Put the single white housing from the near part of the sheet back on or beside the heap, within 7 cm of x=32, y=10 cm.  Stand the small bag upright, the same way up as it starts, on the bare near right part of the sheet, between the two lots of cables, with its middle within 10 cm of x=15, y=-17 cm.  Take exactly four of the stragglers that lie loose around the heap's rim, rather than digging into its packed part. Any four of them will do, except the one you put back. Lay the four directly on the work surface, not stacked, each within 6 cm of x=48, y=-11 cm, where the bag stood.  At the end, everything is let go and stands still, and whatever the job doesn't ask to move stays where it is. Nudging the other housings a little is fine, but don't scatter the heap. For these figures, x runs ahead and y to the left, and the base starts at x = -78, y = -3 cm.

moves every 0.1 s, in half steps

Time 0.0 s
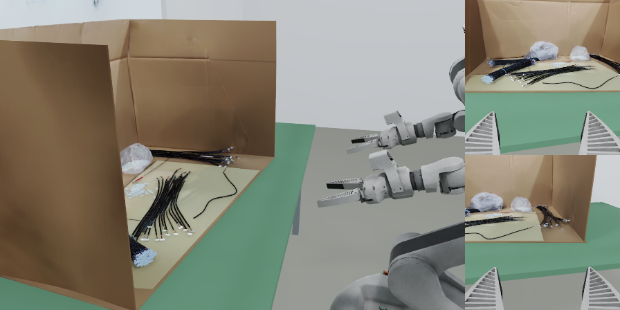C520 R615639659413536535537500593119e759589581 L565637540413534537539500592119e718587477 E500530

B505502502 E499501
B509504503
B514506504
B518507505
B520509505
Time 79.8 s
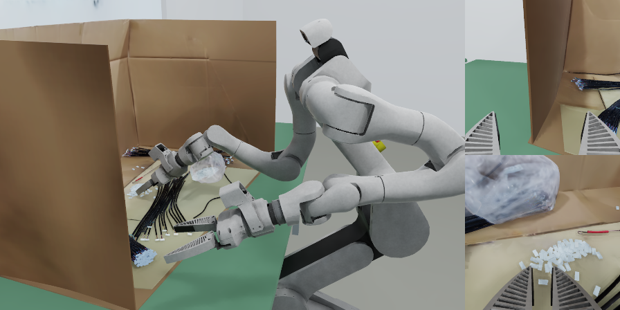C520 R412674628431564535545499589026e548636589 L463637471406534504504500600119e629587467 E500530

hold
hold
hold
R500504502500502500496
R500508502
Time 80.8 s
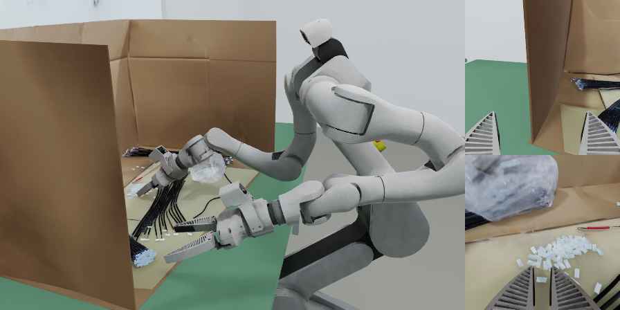C520 R412677629431564535545501589023e549637589 L463637471406534504504500600119e629587467 E500530

R500504498
R500504496
R500504496
R500504496
R500504496
R500504496
R500504496
R500504496500500500477
R502504498500500500477
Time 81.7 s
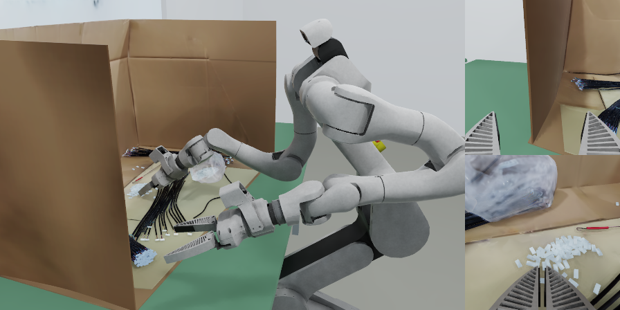C520 R412677630431563535546501589007e549637589 L463637471406534504504500600119e629587467 E500530

R500504494500500500494
R500504494500498500494
R500494494500498500494
R502484494
R500468496
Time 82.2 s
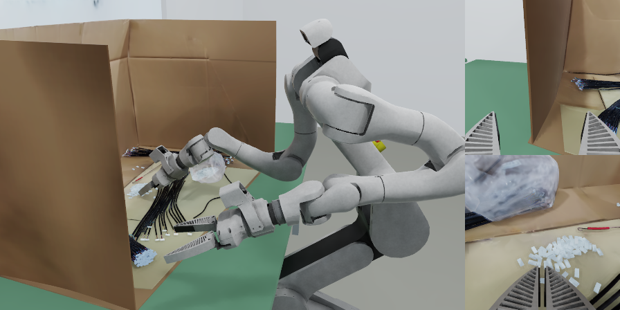C520 R412676629431564535545500589007e549637589 L463637471406534504504500600119e629587467 E500530

R498454500
R496466500e480496483
R496486498e490498486
R496496496
R498494500
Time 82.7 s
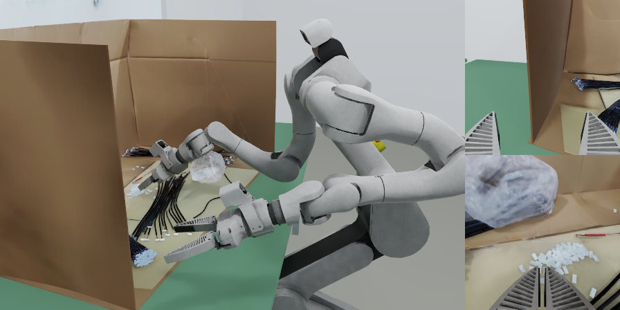C520 R412671629431564534545500589007e546636587 L463637471406534504504500600119e629587467 E500530

R498496500
R498496500
R498496500
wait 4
R495500524
R487500548
R484502562
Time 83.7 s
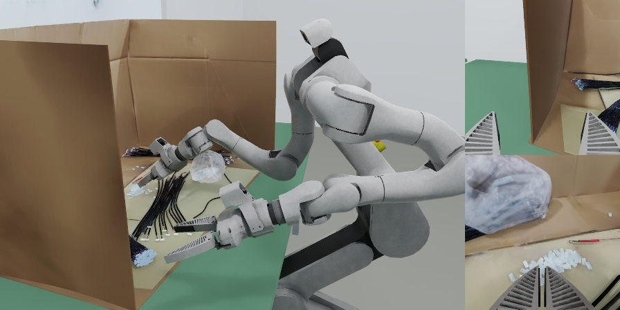C520 R410670636431563535546501589007e544636590 L463637471406534504504500600119e629587467 E500530

R482502565
R482500563
R482500563
R480500565
R482500563
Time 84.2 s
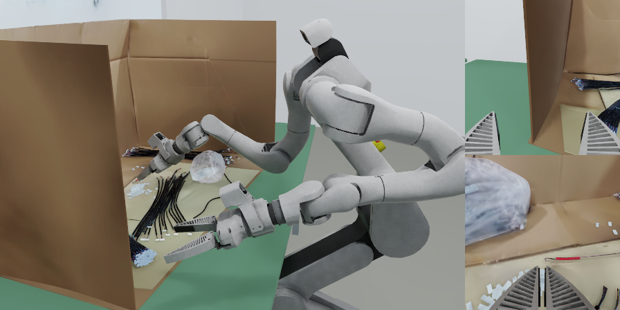C520 R406671652431564535545500589007e539634601 L463637471406534504504500600119e629587467 E500530

R480498565e484484564
R480498569e486482568
R484496574
R482496571
R480498571
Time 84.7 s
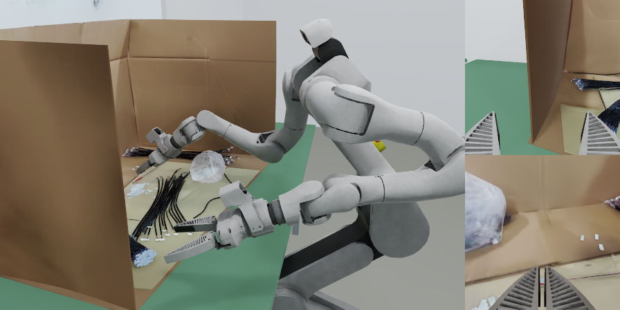C520 R402671667431564534545500589007e535631613 L463637471406534504504500600119e629587467 E500530

R482496569
R482496571
R480496577
R482496573
R484500564
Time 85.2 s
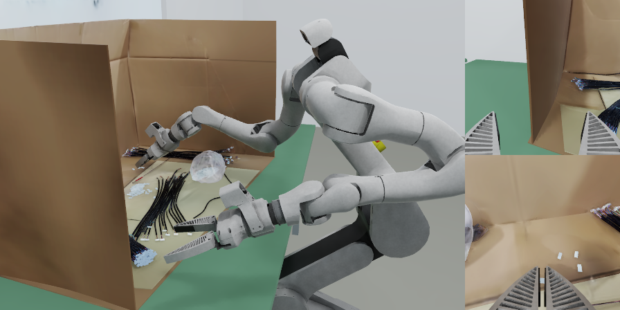C520 R397670686431564534545501589007e530624624 L463637471406534504504500600119e629587467 E500530

R485506552
R487508544
R491506532
R493510522
R494516514
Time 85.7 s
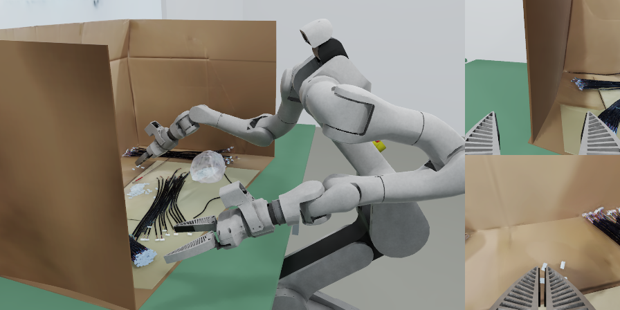C520 R395672695431563535545501589007e527621628 L463637471406534504504500600119e629587467 E500530

R496518508
R496516506
R498512504
R498512502
R498514500
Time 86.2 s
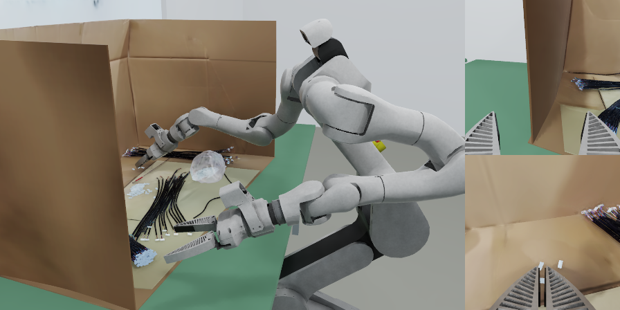C520 R394675696431563535545501589007e526620628 L463637471406534504504500600119e629587467 E500530

R498514498
R500514498
R500510496
R500508496
R500508494
R500508494
R500506496
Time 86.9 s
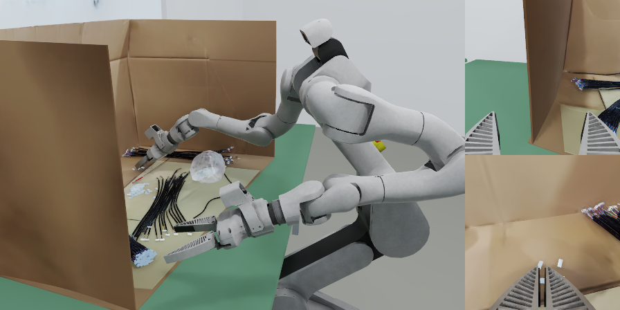C520 R394676696431563535545501589007e526620628 L463637471406534504504500600119e629587467 E500530

R500506496
R500504498
hold
hold
hold
hold
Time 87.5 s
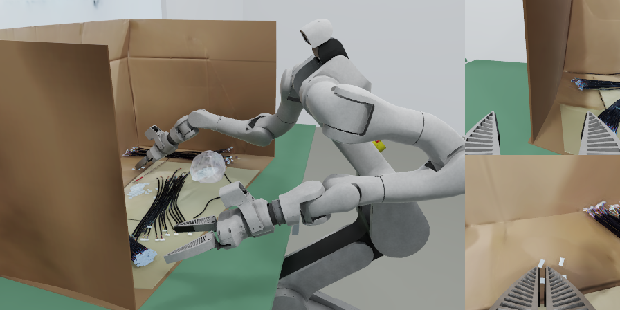C520 R394677696431563534545501589007e526621628 L463637471406534504504500600119e629587467 E500530

R502490500500500498540
R502480500500500498540
R508464496500502500540
R516452496500502502540
R540444481498500500540
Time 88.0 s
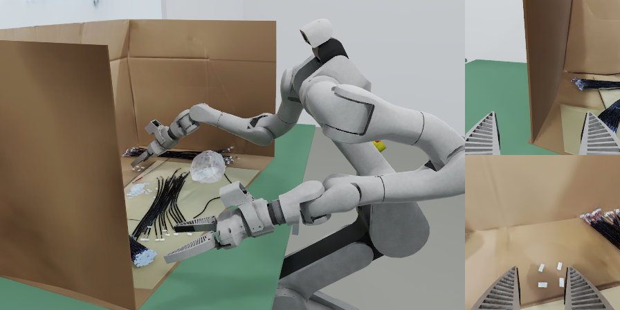C520 R397669695431564535545500589074e528621628 L463637471406534504504500600119e629587467 E500530

R559438472498500500540
R557446472500500500538
R549462473500500498523
R528480483500500498509
R510496494e510500506
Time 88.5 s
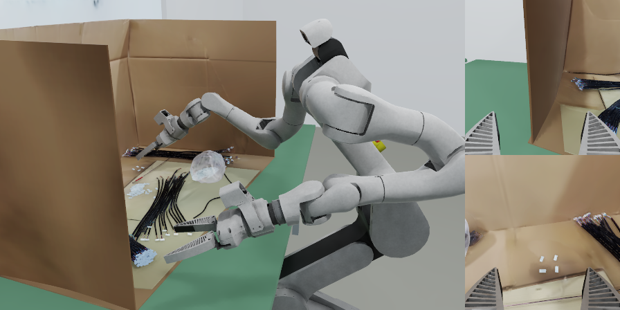C520 R407659690431564535545500589118e534623628 L463637471406534504504500600119e629587467 E500530

R504500500e508498508
R504500504
hold
hold
hold
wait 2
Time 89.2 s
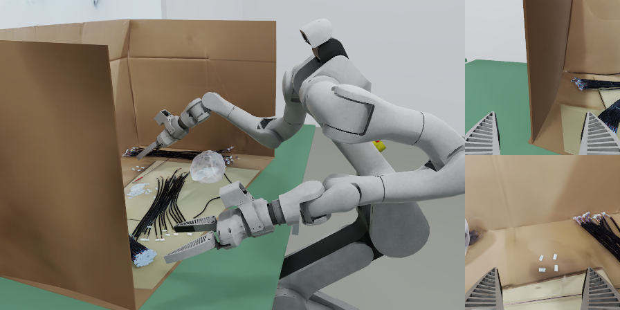C520 R407659690431564535545500589118e535623629 L463637471406534504504500600119e629587467 E500530

hold
hold
hold
hold
hold
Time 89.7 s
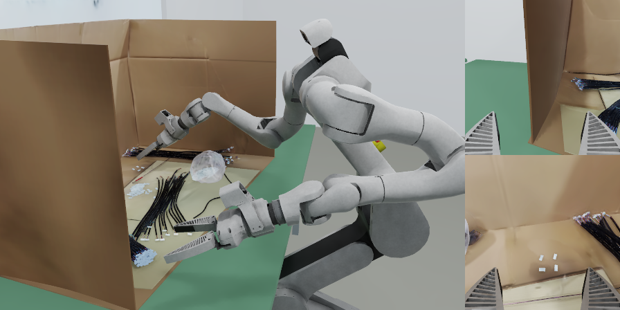C520 R407659690431564535545500589118e535623629 L463637471406534504504500600119e629587467 E500530

hold
hold
hold
hold
hold
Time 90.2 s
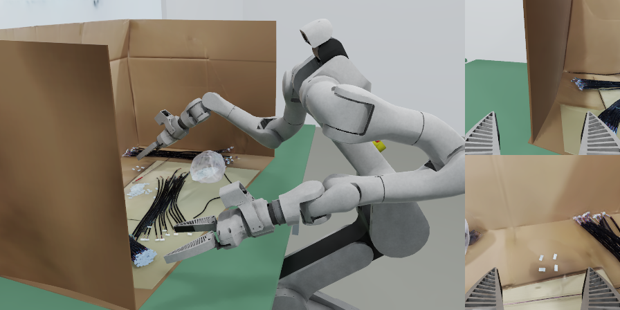C520 R407659690431564535545500589118e535623629 L463637471406534504504500600119e629587467 E500530

done
